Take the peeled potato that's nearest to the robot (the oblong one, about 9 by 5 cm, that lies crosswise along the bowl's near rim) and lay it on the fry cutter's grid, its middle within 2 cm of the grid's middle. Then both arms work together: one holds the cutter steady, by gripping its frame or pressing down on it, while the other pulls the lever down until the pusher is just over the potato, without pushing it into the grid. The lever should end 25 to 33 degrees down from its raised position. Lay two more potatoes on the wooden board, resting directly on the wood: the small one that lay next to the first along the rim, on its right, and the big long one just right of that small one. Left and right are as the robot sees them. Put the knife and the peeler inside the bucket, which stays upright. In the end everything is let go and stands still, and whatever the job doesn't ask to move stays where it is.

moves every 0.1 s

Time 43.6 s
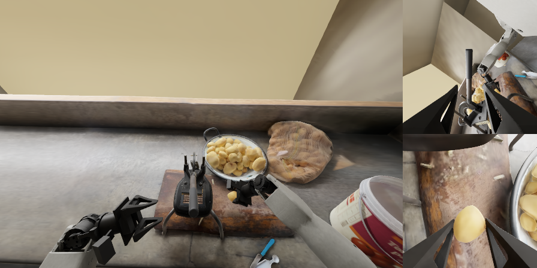C538 R543676333456588519522490597059e625639233 L471601287596480517527581447051e423643174 E500538

R493506492e490509486
R497507496e490508490
R500507501
R500508501
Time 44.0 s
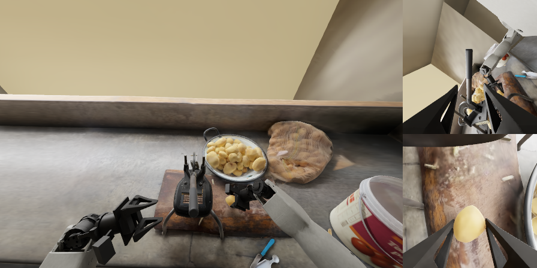C538 R540680330454587517521492597059e621642229 L471601287596480517527581447051e423643174 E500538

R502505504
R501504503
R501504502
R501504502e494504495
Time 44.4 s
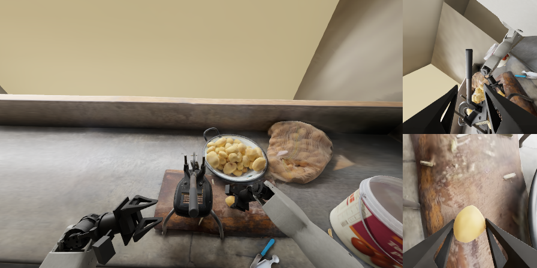C538 R541683330454587518521491597059e620643228 L471601287596480517527581447051e423643174 E500538

R501505502e493505495
R499502502
R499498501501500500514
R502496503501500500514
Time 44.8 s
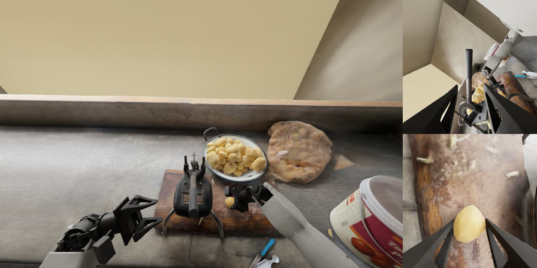C538 R541685330455587518522491597064e618644227 L471601287596480517527581447051e423643174 E500538

R502496502501500500512
R502496503
R502497503
R501497502
R501497502
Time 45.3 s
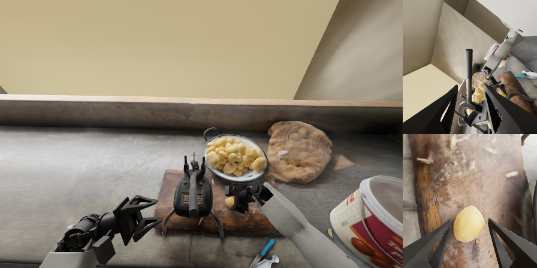C538 R541685330454587518522491597071e618644227 L471601287596480517527581447051e423643174 E500538

R501498501
hold
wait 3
R502487499
R504475499
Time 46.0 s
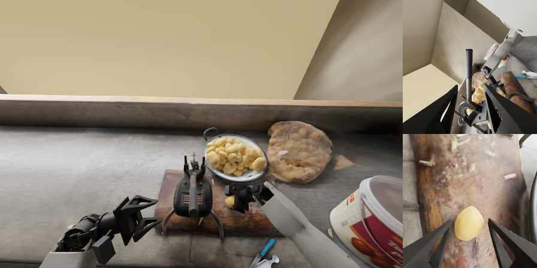C538 R540682330454587518521491597071e620643228 L471601287596480517527581447051e423643174 E500538

R514461505501496498500
R523455513502493495500
R537459533505485490500
R545469545507478486500
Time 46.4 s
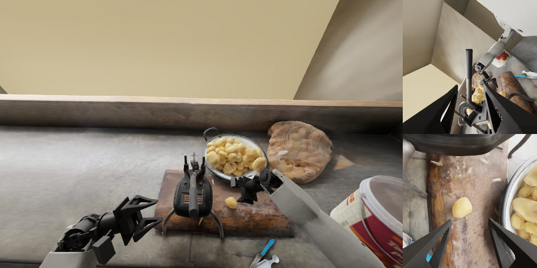C538 R548667335457589515507487599071e628636236 L471601287596480517527581447051e423643174 E500538

R553478552507474483507
R559478557507472482507e521460554
R564474562508470480507e519456555
R568470567509468479500e516453556
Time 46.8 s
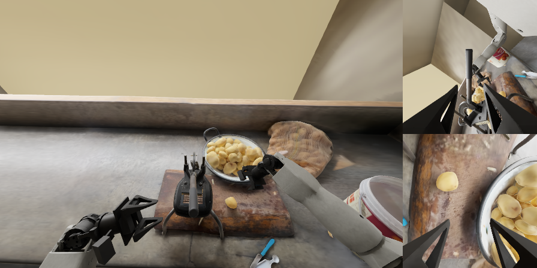C538 R562663349469594510476482595079e633625251 L471601287596480517527581447051e423643174 E500538

R572468569509466478505e514451555
R575468572509465477500e511450553
R578466574509463476500e509449552
R581464576509462476500e506449550
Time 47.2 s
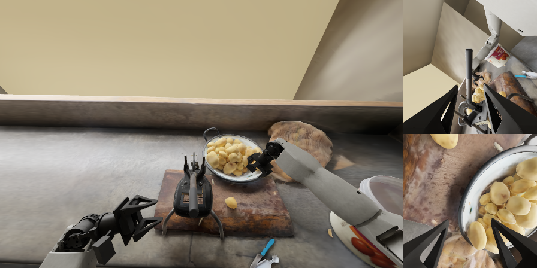C538 R577658365483598511445481581082e636615263 L471601287596480517527581447051e423643174 E500538

R573471569508466477500e503455543
R565478561507470480500e501462536
R548494547505479486500e497475526
R530508532503490492500e494488517
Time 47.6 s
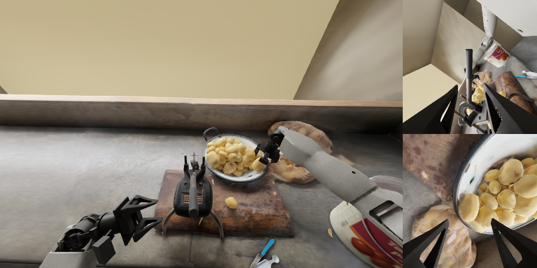C538 R596654383499599516420490560082e636605273 L471601287596480517527581447051e423643174 E500538

R512518515
R499526504
R495520500
R498509499
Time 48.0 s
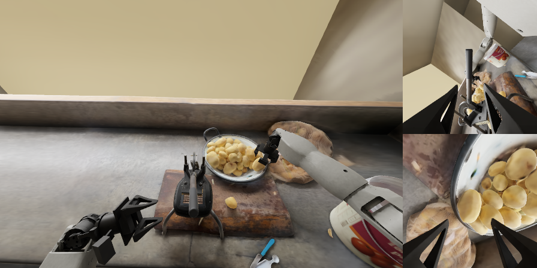C538 R596660386500599516420490559082e634606275 L471601287596480517527581447051e423643174 E500538

R501503499
R502501499
hold
hold
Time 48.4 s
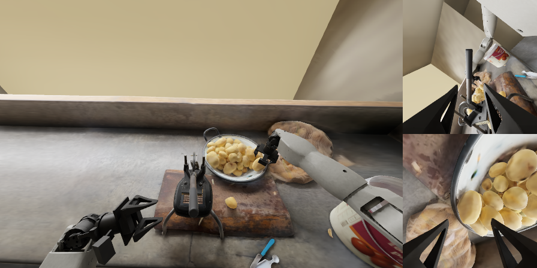C538 R597660385500599516420491559082e633606275 L471601287596480517527581447051e423643174 E500538

hold
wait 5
R501509502500501500500
R502518504500502500500
R502526504
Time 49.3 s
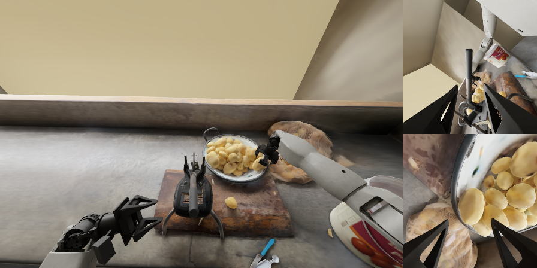C538 R599664387501599517421490560082e633606275 L471601287596480517527581447051e423643174 E500538

R498527503
R496524502499500501500
R497515501
R499511501
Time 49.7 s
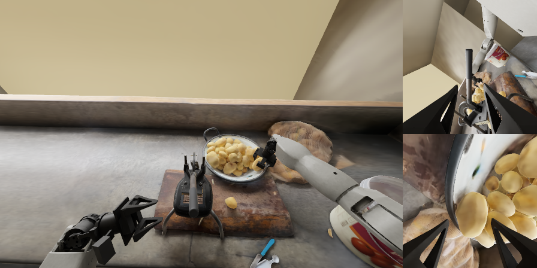C538 R599671388500599516422490561082e630609276 L471601287596480517527581447051e423643174 E500538

R498510502
R498511501
R497511500
R497510500
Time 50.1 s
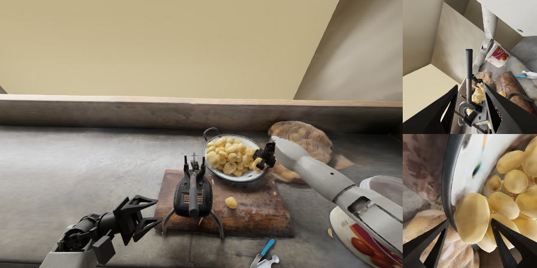C538 R599675389500599516422490561082e629610276 L471601287596480517527581447051e423643174 E500538

R498509500
R498509501
R498508501
R498505500499500500467
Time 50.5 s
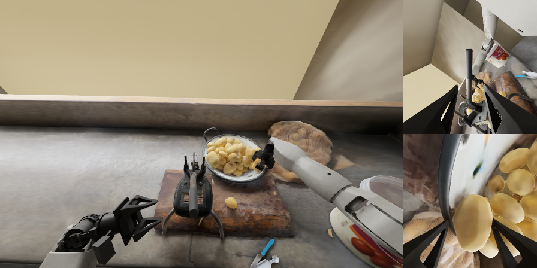C538 R599677389499599517422489561078e628610276 L471601287596480517527581447051e423643174 E500538

R498502499499500500467
R500502498499500499478
R501502498499500499478
R500502498499500499478
R500501498
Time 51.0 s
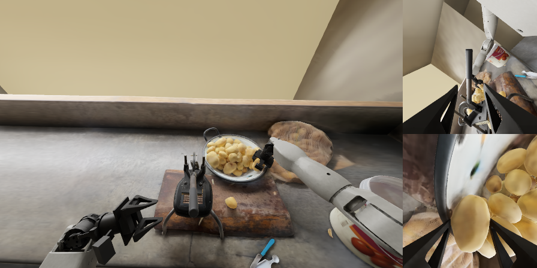C538 R598677390499599517422489561073e627610277 L471601287596480517527581447051e423643174 E500538

R501501498
R501501498
R501501498
R501501498
R500501498
R500502499
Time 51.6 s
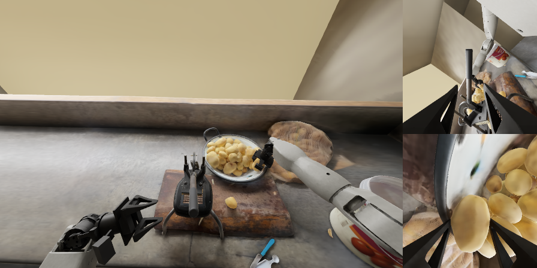C538 R598677390500599517422489561073e627610277 L471601287596480517527581447051e423643174 E500538

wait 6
R500492497
R500482496
R498469492
R497460493
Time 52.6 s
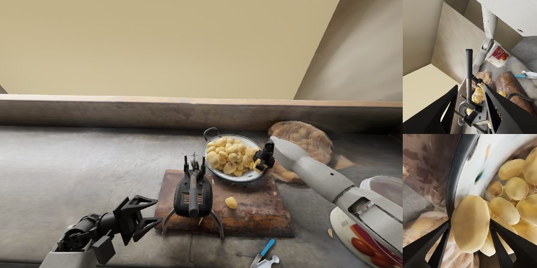C538 R597674384502599512420494560073e630609275 L471601287596480517527581447051e423643174 E500538

R491465487500502504490
R486472481497504505490
R484479483497504506490
R482487481496503506490
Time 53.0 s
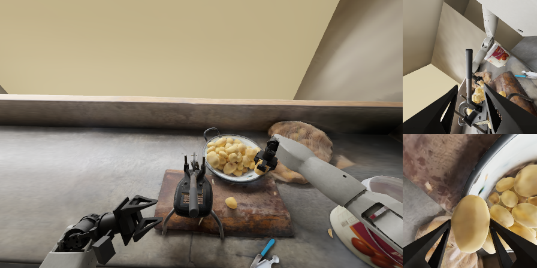C538 R594667374499600504423497563073e634609272 L471601287596480517527581447051e423643174 E500538

R481490478496504506490
R481492475495504505490
R481492475495504505490e513492493
R481491475495504506490e515488494
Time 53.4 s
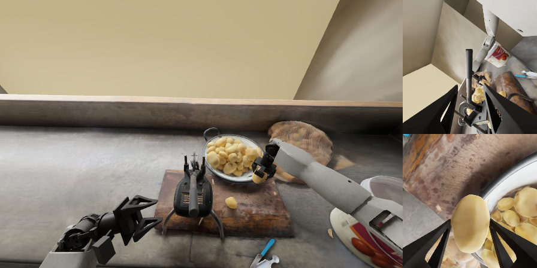C538 R586669360494599491425501566073e637609268 L471601287596480517527581447051e423643174 E500538

R484486478496504505490
R485483481497505505490
R482488478496505506490
R479491476495504506490e512489495
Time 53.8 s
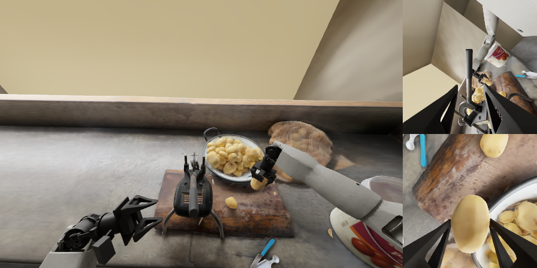C538 R580667348488598482428504569073e641607265 L471601287596480517527581447051e423643174 E500538

R480495473494504505490e513487496
R483490476495504504490
R483483483497505505490
R481493480496505506490
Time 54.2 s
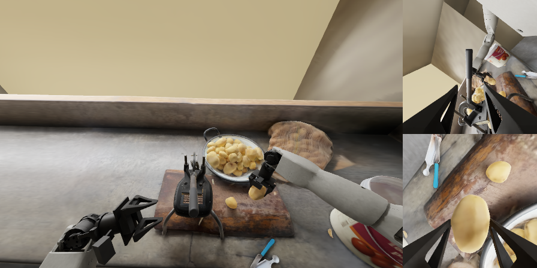C538 R574667335483594472430509571073e644605263 L471601287596480517527581447051e423643174 E500538

R481504477494505506490e507494496
R485506483495504505490e506491500
R492508495499503502490
R494503511505503502490
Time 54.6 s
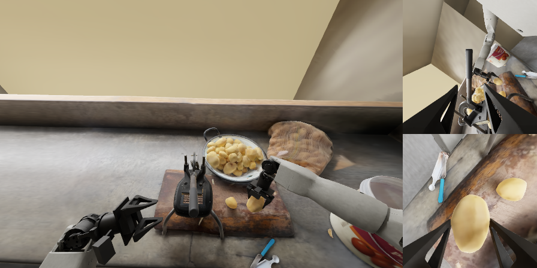C538 R570674325480591463431514571073e646605261 L471601287596480517527581447051e423643174 E500538

R494506511505502502490
R495504506503502502490e501494504
R496504507502502501490e501493506
R496502509502502501490
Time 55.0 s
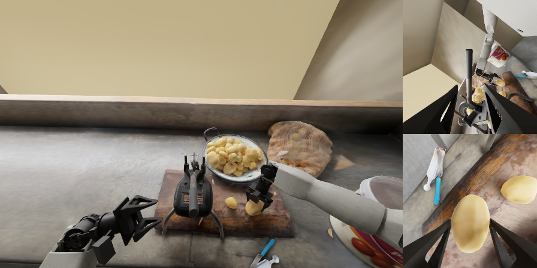C538 R570680323480591463432514572073e646605261 L471601287596480517527581447051e423643174 E500538

R495496516504502502490
R495496516505502502490
R495498513504502502490
R494499511503502502490e500495506
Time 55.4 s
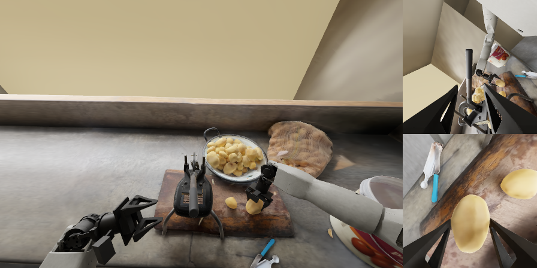C538 R571682325480591464432513572073e646605261 L471601287596480517527581447051e423643174 E500538

R494501509503502502490e500494506
R496497512503502502490
R496496513504502502517
R496497512504502502517
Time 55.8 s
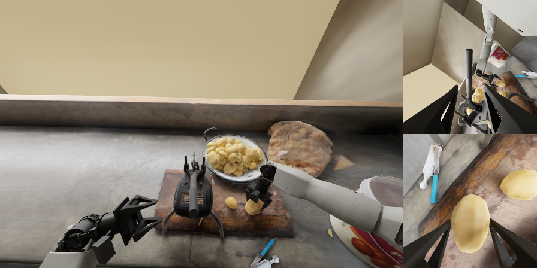C538 R570683325479591464432513572080e646604262 L471601287596480517527581447051e423643174 E500538

R495496511504502501515
R496495509503502501500
R496494510503502501500
R496494509503502501500
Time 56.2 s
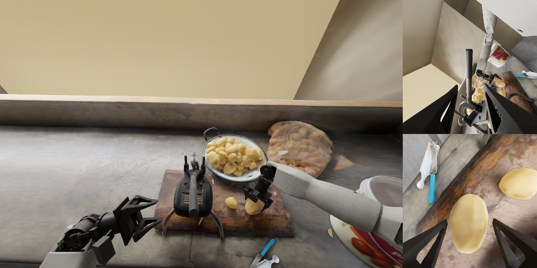C538 R570683326478591465432512573088e645604262 L471601287596480517527581447051e423643174 E500538

R497495507
R498497505
R499499503
hold
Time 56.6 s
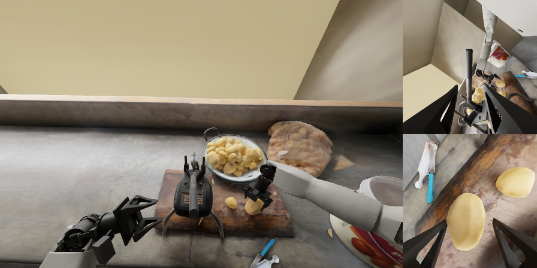C538 R570682327478591466433511573088e646603263 L471601287596480517527581447051e423643174 E500538

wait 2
R500489502
R501478503
R504463495502500500495
R507456487503501498495
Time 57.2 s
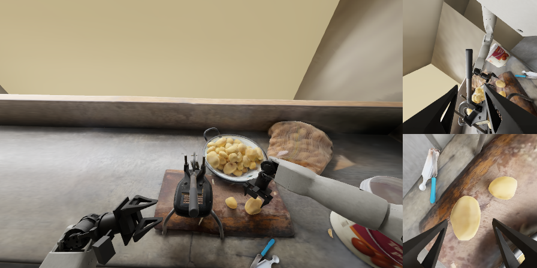C538 R568673326477592469433509574085e648601261 L471601287596480517527581447051e423643174 E500538

R511474464505503496483
R509495447507504495486
R509507434507504494480
R510513426505504493488
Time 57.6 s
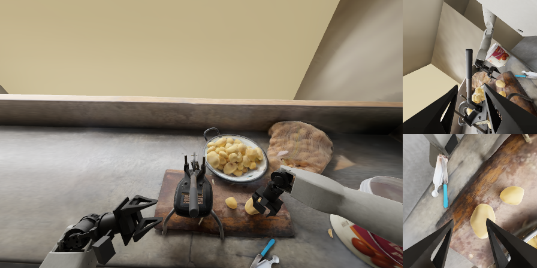C538 R570668309482597482438503579059e659593249 L471601287596480517527581447051e423643174 E500538

R509510431506504494480
R508507434506504494487
R508515442506503495484
R506522448505502495492
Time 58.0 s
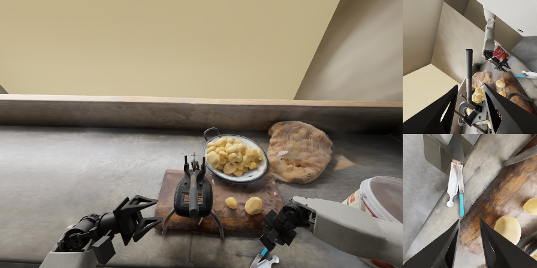C538 R573672288488599494442498582036e666587236 L471601287596480517527581447051e423643174 E500538

R505527467501502496495
R501525484
R499515496
R500506499
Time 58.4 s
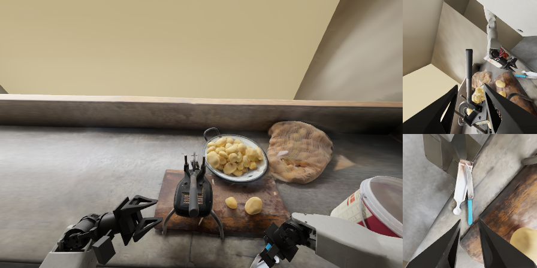C538 R573680281490599494444499583033e666589233 L471601287596480517527581447051e423643174 E500538

R501501498
R501501498
R501501498
R501501497
hold
R502511500501500498500
R503522503502501497500
R503531503502502496500
